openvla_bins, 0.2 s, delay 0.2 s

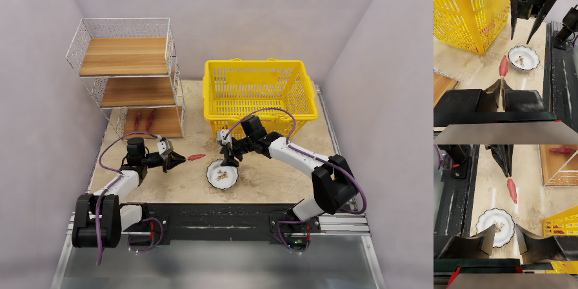R 22 55 923, -85 30 44, -5 -87 49, 52. L -142 60 936, 91 -18 37, 36 78 -51, 5. Camera 957, 1 -48 -88

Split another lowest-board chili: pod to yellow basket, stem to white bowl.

127 128 128 128 128 128 157 134 129 125 129 133 136 11
